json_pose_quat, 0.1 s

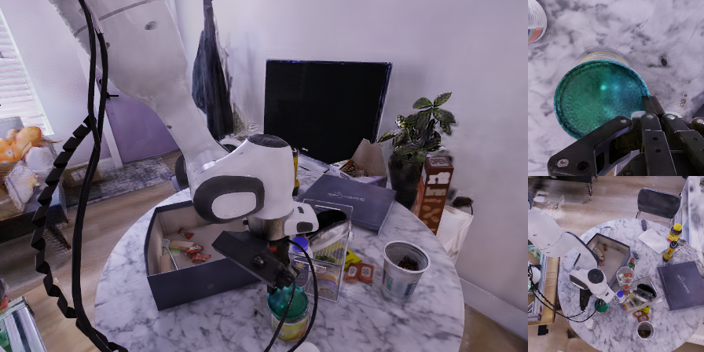R 445 -171 89, -1 1 -100, 0 100 1, 3. Camera 140 -434 571, 67 59 -45, 65 -76 -4
{"arm": {"position": [0.445, -0.171, 0.089], "rotation": [0.006, 0.001, -1.000, -0.003], "gripper": 0.003}}

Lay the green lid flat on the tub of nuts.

{"arm": {"position": [0.450, -0.173, 0.086], "rotation": [0.003, 0.001, -1.000, 0.002], "gripper": 0.000}}
